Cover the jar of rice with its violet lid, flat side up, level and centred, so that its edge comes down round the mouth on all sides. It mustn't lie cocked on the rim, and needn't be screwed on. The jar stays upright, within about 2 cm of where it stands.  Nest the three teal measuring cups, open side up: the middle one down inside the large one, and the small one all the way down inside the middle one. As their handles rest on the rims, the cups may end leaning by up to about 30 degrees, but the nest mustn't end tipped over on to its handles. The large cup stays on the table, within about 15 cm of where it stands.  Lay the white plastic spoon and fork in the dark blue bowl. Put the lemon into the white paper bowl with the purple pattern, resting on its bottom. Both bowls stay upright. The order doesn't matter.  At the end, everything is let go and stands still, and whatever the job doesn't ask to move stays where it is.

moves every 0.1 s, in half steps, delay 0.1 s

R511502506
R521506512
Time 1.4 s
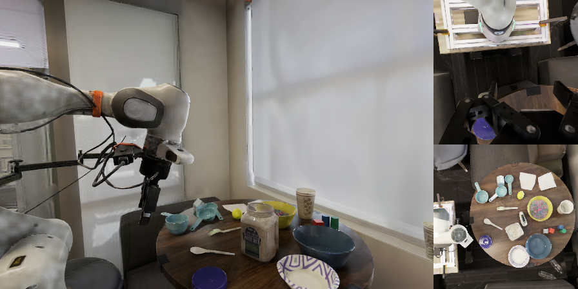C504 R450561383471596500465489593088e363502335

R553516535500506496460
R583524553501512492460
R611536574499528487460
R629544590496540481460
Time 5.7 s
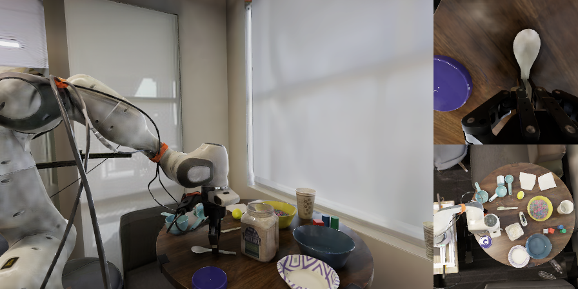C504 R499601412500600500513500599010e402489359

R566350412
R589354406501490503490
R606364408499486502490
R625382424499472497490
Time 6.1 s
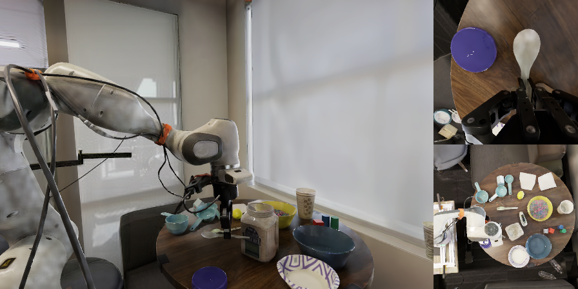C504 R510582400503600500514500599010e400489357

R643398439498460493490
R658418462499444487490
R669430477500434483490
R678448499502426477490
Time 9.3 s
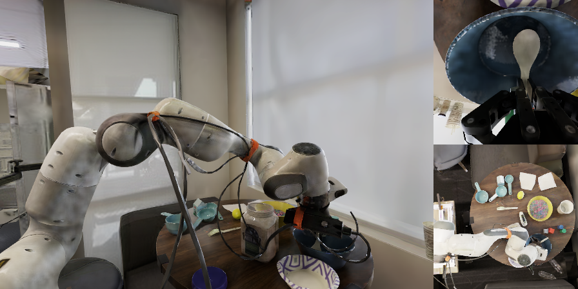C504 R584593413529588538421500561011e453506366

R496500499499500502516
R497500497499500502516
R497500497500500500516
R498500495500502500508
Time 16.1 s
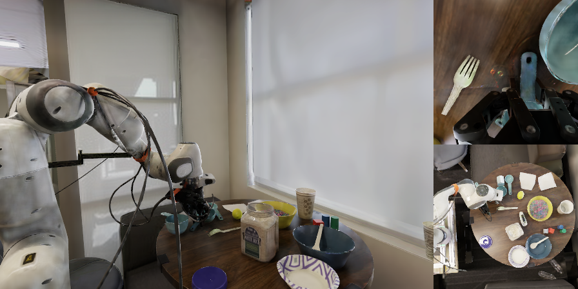C504 R481602461509598516415499553029e408489366

R496504494501502498475
R496504494501502498477
R497488492501500498477
R497472490500500500477
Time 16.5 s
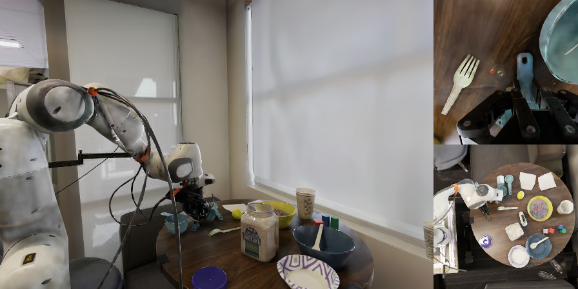C504 R482602461510598517415499553023e408489366

R504434478492492503490
R509398465486486508490
R500366444473470513490
R492350426463460518490
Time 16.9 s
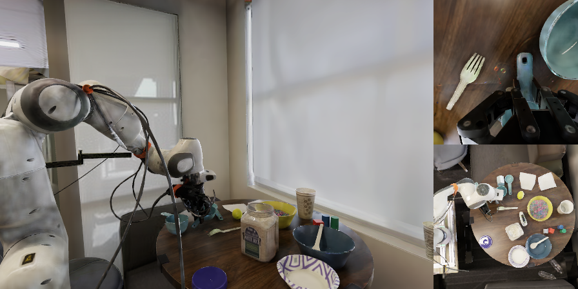C504 R482596459507599513413500550023e406489365

R458368409454450519490
R431390401450446519490
R401434407453452516490
R381466414460458515490
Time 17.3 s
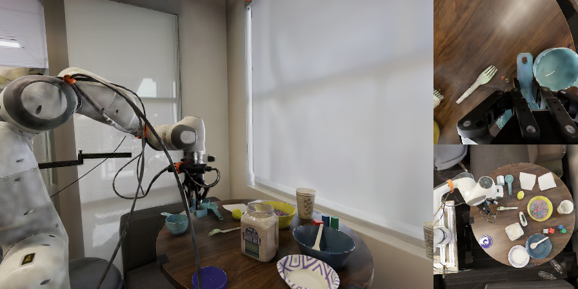C504 R477578446499600491404501529023e402489361

R386502435473470509490
R398524446483480506490
R430542458490488503490
R456550468495492502490
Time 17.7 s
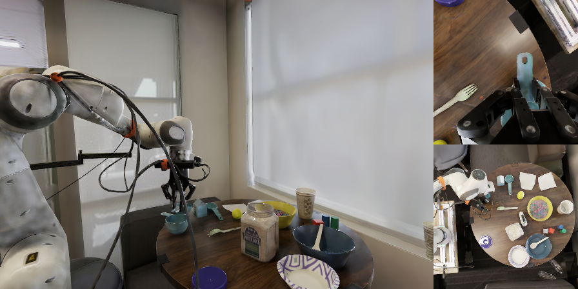C504 R462579438496597477401500516023e397489359

R477548481
R489546489
R491534495
R492524499
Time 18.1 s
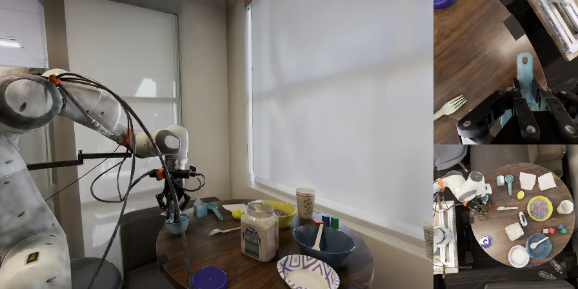C504 R459587435496597474401500514023e395489358

R493510502
R494502504
R494498504
R494496504
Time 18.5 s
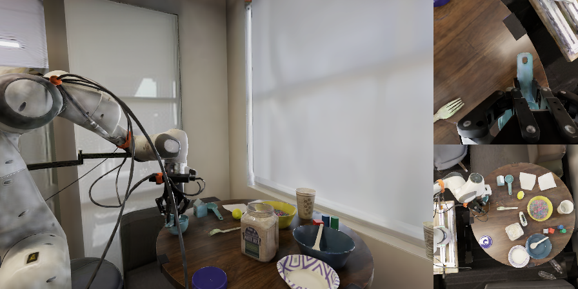C504 R459590435496597475401500514023e395489358

R494496504
R494496504
R494496504
R497496503
R498496499
R501496498
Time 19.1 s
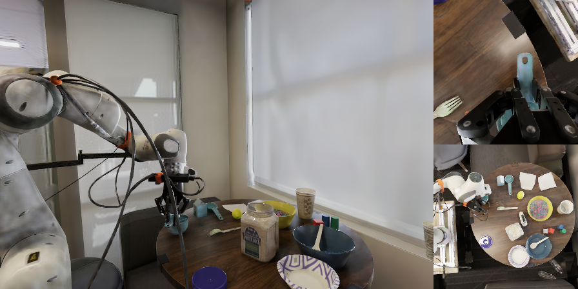C504 R458590435497597475401500513023e395489358

R501496498
hold
hold
hold
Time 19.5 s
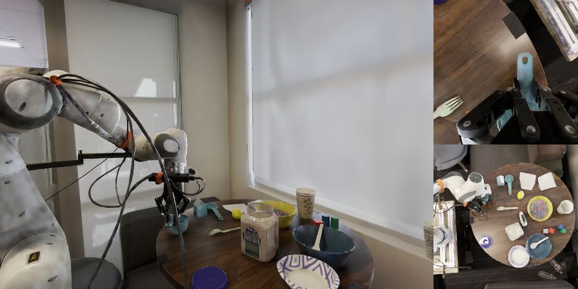C504 R458589435497597475401500513023e395489357

hold
hold
R498500499500500500519
R498500499500502500519
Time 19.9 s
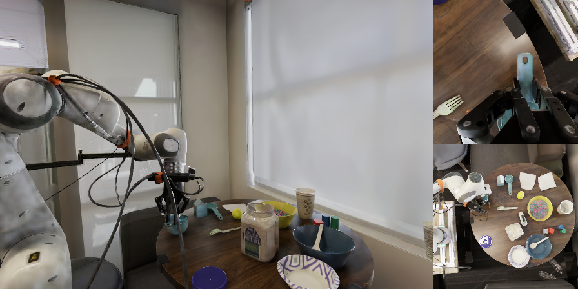C504 R458589435497597475401500513023e395489357

R498500499500502500519
R498500499500502500511
R498490506
R500478511
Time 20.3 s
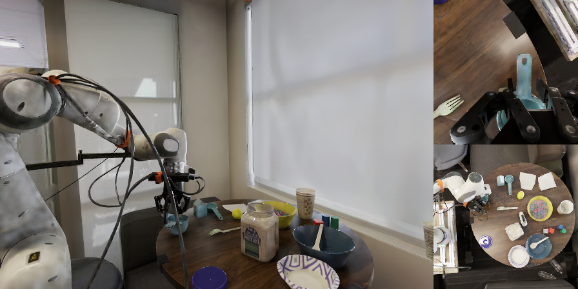C504 R458589435497597476401500513042e395489357

R507452539504496500505
R516428566508490501505
R536422602516476502500
R554428628522466504500
